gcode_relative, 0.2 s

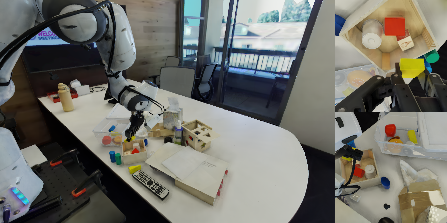R 478 42 131, -20 33 -92, -94 -34 8, 29. Camera 35 -595 647, 70 58 -43, 64 -77 -1

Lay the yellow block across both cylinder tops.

G91 G1 X-20.5 Y6.7 Z-6.5 A6.9 B1.2 C-3.1 S0.2
